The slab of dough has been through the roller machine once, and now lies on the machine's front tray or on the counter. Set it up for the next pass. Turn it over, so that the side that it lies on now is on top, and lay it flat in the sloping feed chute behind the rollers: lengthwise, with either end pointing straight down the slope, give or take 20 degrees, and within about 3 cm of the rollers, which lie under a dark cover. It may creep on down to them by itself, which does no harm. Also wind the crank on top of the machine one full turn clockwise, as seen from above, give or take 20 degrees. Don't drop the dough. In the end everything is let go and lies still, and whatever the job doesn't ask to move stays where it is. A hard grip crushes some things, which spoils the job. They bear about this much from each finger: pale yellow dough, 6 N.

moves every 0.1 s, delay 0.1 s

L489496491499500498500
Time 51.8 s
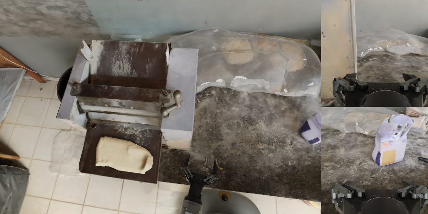C568 R652723254487559580599504514103e631672109 L523716275528525592596500471104e484665122

L478492481498500496500
L473491477498501497500e466453495
L473491477498500497500e464451499
L474492477497500498500
L475491477497500497500
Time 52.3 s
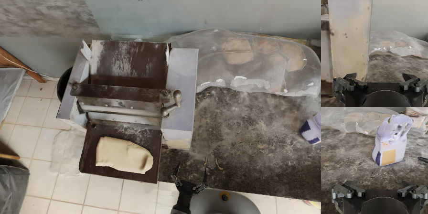C568 R652723254487559580599504514103e631672109 L511712266530526592595492471103e475648120

L474490478497500498500
L474490477497499499500
L474489477497498498500e496455502
L474489478497498498500e501457502
L474490478497498500500
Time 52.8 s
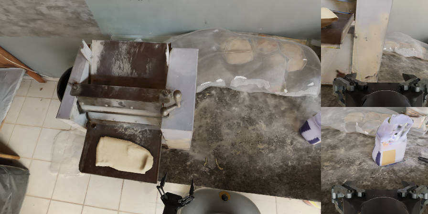C568 R652723254487559580599504514103e631672109 L498706255529529591595486474103e474626119

L472490478497497500500
L472489479497496501500
L471488480497496502500e528474496
L472487481497497501500e532479495
L469485484496496502500
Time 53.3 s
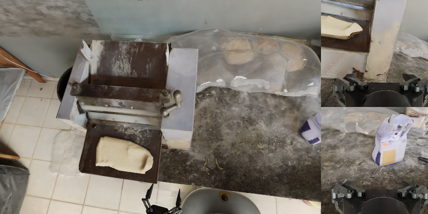C568 R652723254487559580599504514103e631672109 L484699246524533591597484480103e481609119

L469485486496496503500
L471485487496497503500e523486499
L464481493495498505500e523493498
L455474498495498507500
L456472507495500509500
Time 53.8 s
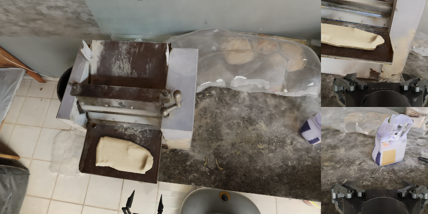C568 R652723254487559580599504514103e631672109 L467690242517541590598488487103e491601118

L457475514494501510500e493504500
L469480515496502507500e492514496
L480486512498502505500
L486491508499501503500
L489494506499501503500e498523493
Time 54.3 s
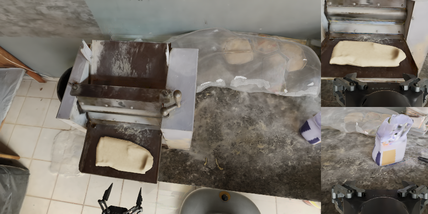C568 R652723254487559580599504514103e631672109 L452680248513548587599499486103e488602119

L490496504e501531489
L491492506501500502500
L492495504
L494496504499500502500e499525494
L493497503e500533492
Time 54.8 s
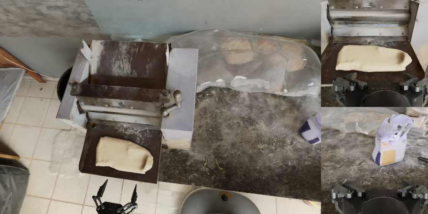C568 R652723254487559580599504514103e631672109 L448678250512550586599502485103e487609117

L494493505501501501500
L496497502
L497499501e500509498
L499500500e502509498
hold
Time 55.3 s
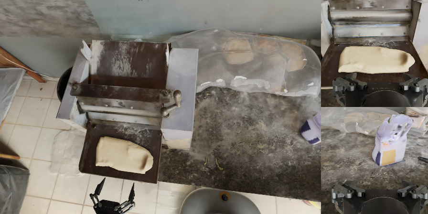C568 R652723254487559580599504514103e631672109 L446677252512551585599503484103e486617115

hold
hold
L499497514498499500500
L500495529496499500500
L505495530496501500500e470519507
L504496529496501500500e469526508
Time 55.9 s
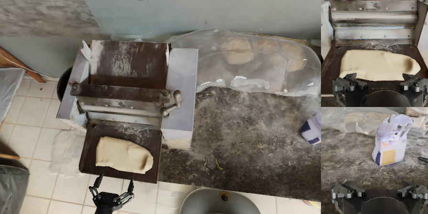C568 R652723254487559580599504514103e631672109 L446676258511554583599502485103e479618118

L502493535498501500500
L504494530498501500500
L502495529497500500500
L502495533496500500500
L502496529496501500500
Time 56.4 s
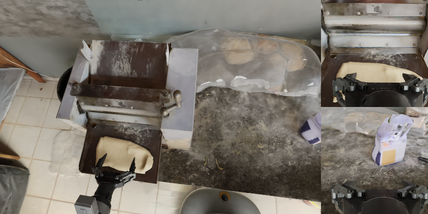C568 R652723254487559580599504514103e631672109 L447674274511559580599501485103e462623126

L500496528496500501500
L499495532496500500500e465487532
L502495529e471485529
L498506520496500501500
L500515517494499501500
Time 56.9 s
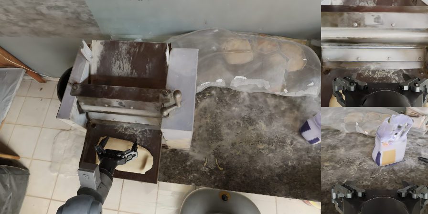C568 R652723254487559580599504514103e631672109 L449672289512564576599500485103e446620140

L502519513494500501500
L501520508496500501500
L499518502497500500500
L500515498497500500500
L499509494
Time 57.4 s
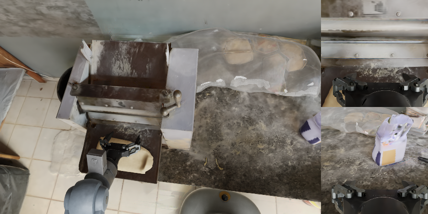C568 R652723254487559580599504514103e631672109 L449681293511569571599500485103e440618148

L499506491
L499504487498500500500
L500503484
L499504481497500500500
L498505479496500500500
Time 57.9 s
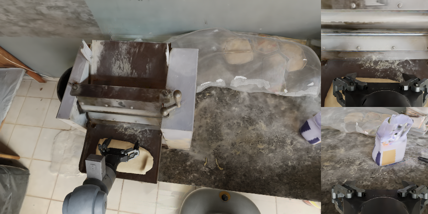C568 R652723254487559580599504514103e631672109 L448682288510571570599501485103e442617145

L498506478496500500500
L498506477496500500500
L499506484497500500500
L499506487
L499506486497500500500
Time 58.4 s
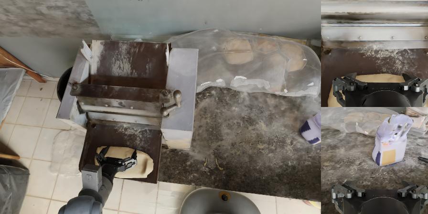C568 R652723254487559580599504514103e631672109 L446682280510573568599501485103e448614139

L499506485496500500500
L499506488497500500500
L499506489e505502495
L499505490
L499505489497499499500
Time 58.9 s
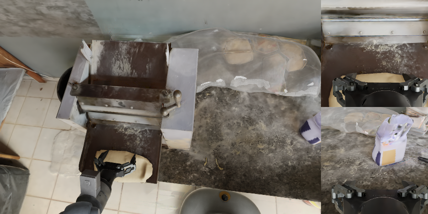C568 R652723254487559580599504514103e631672109 L445683276510574566599501484103e451613137

L499506489497499499500
L499505491
L499505494
L500505496
L500505496
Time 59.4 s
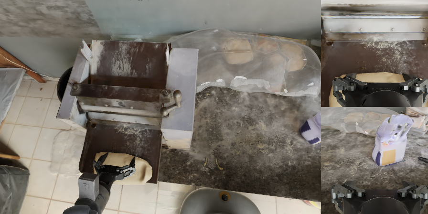C568 R652723254487559580599504514103e631672109 L445683273510575565599500485103e452613135

L500505496
L500505496
L500504496
L500504497
L500504497
L500504497
L500504497
L500504497
L500504497
L500504497
L500503497
L500503497
L500504497
L500501500
L501499503
L501499502
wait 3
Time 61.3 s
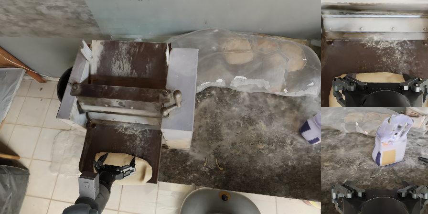C568 R652723254487559580599504514103e631672109 L445683273509576564599500485104e452613136

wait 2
L500501497
L499503492
L499504489
L499505487
L499504491
L499503495
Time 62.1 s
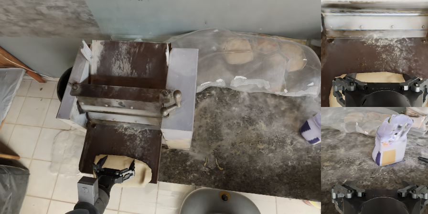C568 R652723254487559580599504514103e631672109 L444684271510575565599500485104e454612134

L500499502
L501496506501500500500
L501490506
L500485504503500500500
L499478494507499498500
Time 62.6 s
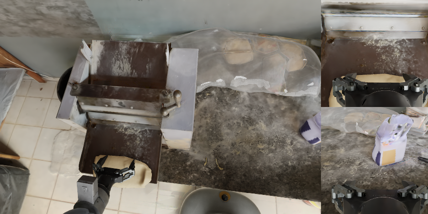C568 R652723254487559580599504514103e631672109 L445682271510575565599500485104e455613133

L498474484509497496500
L496480474508495493460
L498485470508494491460
L496492481505495494465
L496492480505495493484
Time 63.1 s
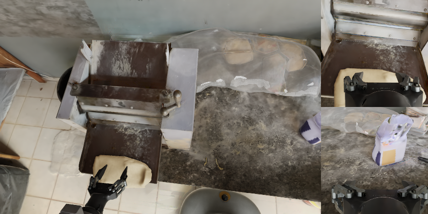C568 R652723254487559580599504514103e631672109 L443673261513566574599490491070e470615122

L499490472506494489494
L493492475505493492500
L495494479506493491500
L498493474508491487500e533501491
L494496473509489485500e533499492
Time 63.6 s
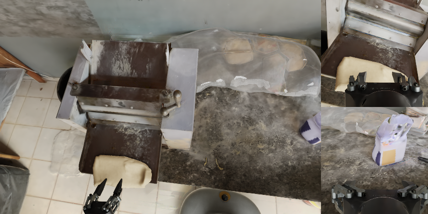C568 R652723254487559580599504514103e631672109 L443670249516557581596472500060e483618116

L495500478508489486500
L496502484508489485500
L497503488508490485500
L498505492509490485500e510496499
L498506494509490485500e508490500
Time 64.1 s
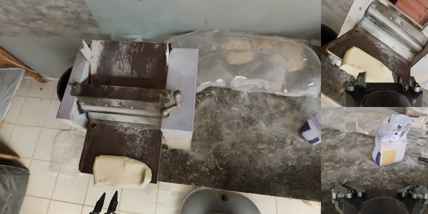C568 R652723254487559580599504514103e631672109 L440670240514541590583446511060e495621113

L498510494507490485500
L497509496508490486500
L498508498508490486500e502497500
L498508500508490485500e498489502
L500511500507491485500
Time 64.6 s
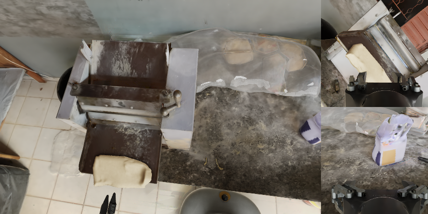C568 R652723254487559580599504514103e631672109 L439674238506525597562423516060e498620112

L501510501508491485500
L500508501509490485500e497497501
L500507501509490485500e492490502
L502508500508491485500
L501506500508491485500
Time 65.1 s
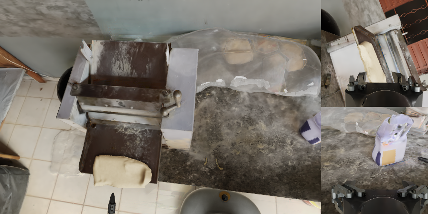C568 R652723254487559580599504514103e631672109 L439679238495511599535407513060e497619113

L500506500508491485500e494498501
L501505500509491485500e488492502
L502506499508491485500
L501506499508491485500
L501503500505495492500e493498501
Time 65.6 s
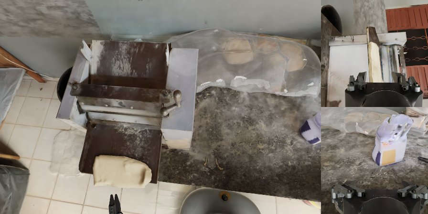C568 R652723254487559580599504514103e631672109 L438682237480502598505400503060e495619113

L501500501502499498500e489493502
hold
hold
hold
L499499512
L499500524
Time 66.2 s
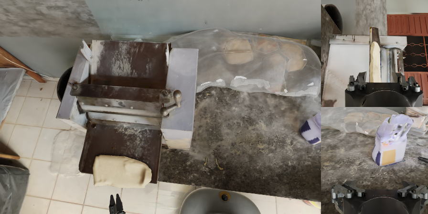C568 R652723254487559580599504514103e631672109 L438683238477500597500400500060e493619114

L501497528e472503505
L501496525e471499507
L503497517
L502496511
L500492505
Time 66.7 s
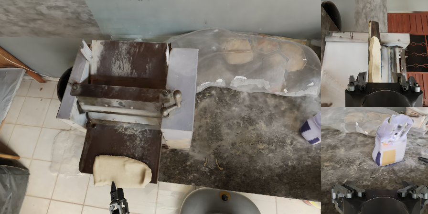C568 R652723254487559580599504514103e631672109 L439682248477500597500400500060e484620116

L500489503e496488503
L500491498e498485503
L500491496
L499494490
L497497485
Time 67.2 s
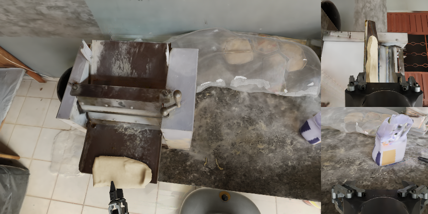C568 R652723254487559580599504514103e631672109 L439679248478500597500400500060e483616117

L496501481
L495503480
L495503481
L496503483
L497506488
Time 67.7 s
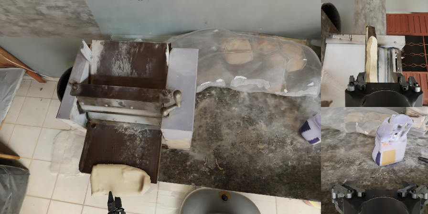C568 R652723254487559580599504514103e631672109 L438680239478500598500400500060e487613116

L497508492e493500502
L498509497e490503502
L498511500
L499508506
L500505510
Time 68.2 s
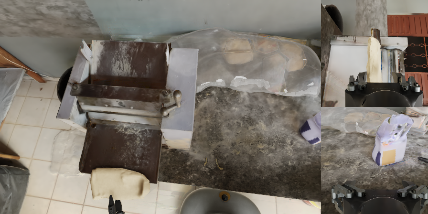C568 R652723254487559580599504514103e631672109 L437684237477500597500400500060e484614116

L501501515
L503498519e488506503
L503496514e490503503
L503497513
L501498512
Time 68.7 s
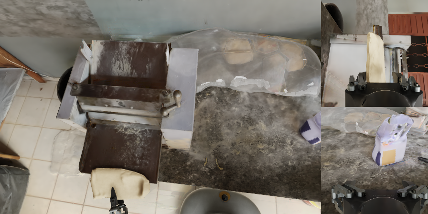C568 R652723254487559580599504514103e631672109 L438686243477501597500400501060e480617117

L502497513
L502497510
L502497509
L501497509
L501497510
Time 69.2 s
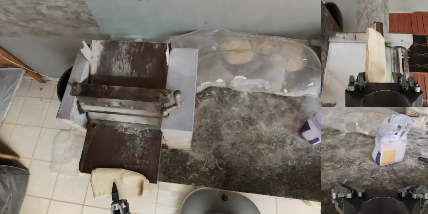C568 R652723254487559580599504514103e631672109 L439686248477501597500400501060e478619118

L501497510
L501496507
L500497503
L500497501
L500497501
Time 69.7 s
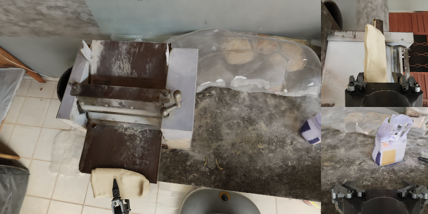C568 R652723254487559580599504514103e631672109 L439685250477500597500400500060e477621118

L500497501
L500497501
L500498501
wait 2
L500499498503500500500
L500498496505500500500
L499501494506500499495
L498501493506499498495
L497502494506499498495
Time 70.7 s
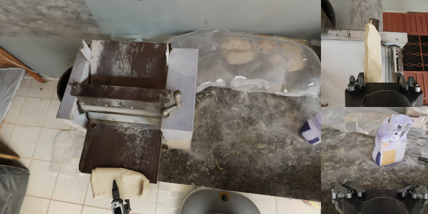C568 R652723254487559580599504514103e631672109 L440683249478492597500400492058e477624117

L498501496507500499495e491510503
L498502497505500500495e488506504
L499503498503500499495
L499503498501499499495
L499503499500499500495
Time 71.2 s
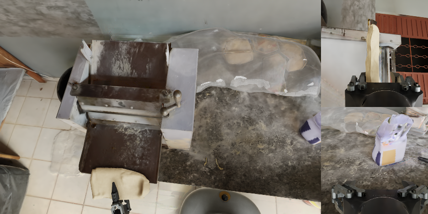C568 R652723254487559580599504514103e631672109 L439682248477483596498402483051e475629118

L499503499500500500495
L499503499500500499495
L499502499499500500495
L500501499499500500495
L500501500500500500495
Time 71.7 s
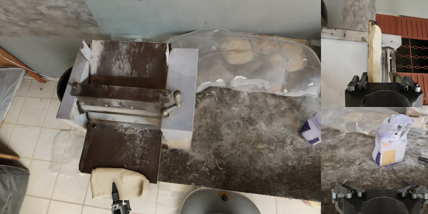C568 R652723254487559580599504514103e631672109 L439683248477484596498402483044e475629118

L500500500500500500495
L500500500500500500495
L500500500500500500495
L500499500500500500495
L500499500500500500495
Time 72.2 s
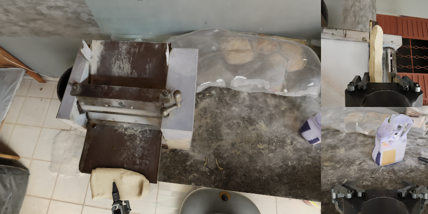C568 R652723254487559580599504514103e631672109 L439683248477484596498401483038e475629118

L500499500500500500495
L500499501501500500495
L500499501501500500495
L500499500500500500495
L500500500500500500495
